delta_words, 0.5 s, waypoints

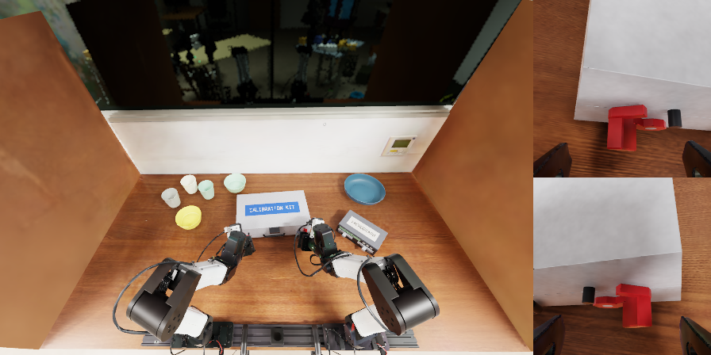R 150 826 419, -26 64 73, 95 29 8, 65. L -116 835 400, 13 66 74, 95 -30 10, 65. Camera 878, -2 74 68, 100 2 0

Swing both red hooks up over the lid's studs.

R left 12 away 5 tipleft 1 open 1 L right 15 up 7 away 7 tipaway 1 cw 1 close 1
